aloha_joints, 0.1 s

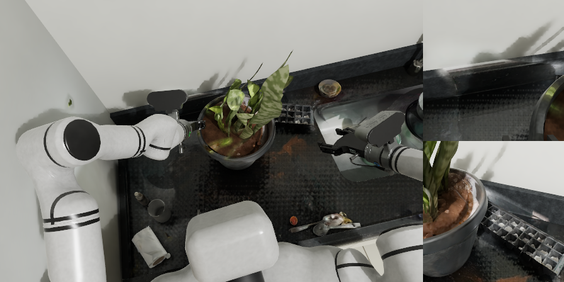R joints -9 106 -51 -121 -112 -90 148, 340 -315 218, 69 29 -66, 39 -92 1, 62. L joints -111 -77 21 -88 122 -20 -113, 503 56 190, 58 -17 -80, -21 -98 5, 45. Camera 1 1 960, 49 1 -87, -18 -98 -11
[-1.945, -1.341, 0.370, -1.535, 2.121, -0.349, -1.979, 0.73, -0.163, 1.856, -0.891, -2.119, -1.961, -1.573, 2.584, 1.00]

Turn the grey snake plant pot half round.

[-1.962, -1.355, 0.382, -1.550, 2.123, -0.391, -1.979, 0.70, -0.163, 1.856, -0.891, -2.119, -1.961, -1.573, 2.584, 1.00]
